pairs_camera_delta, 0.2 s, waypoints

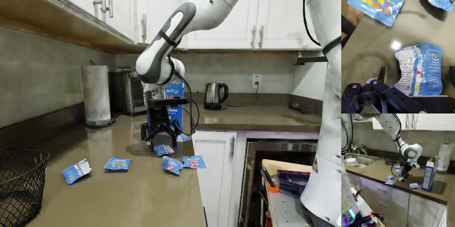R -23 133 669, 17 98 -13, -89 9 -45, 89. Camera 289, 1 -97 -23

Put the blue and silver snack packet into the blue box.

position x=+1 y=-2 z=-1 rotation rx=-0.2 ry=+0.1 rz=+0.0
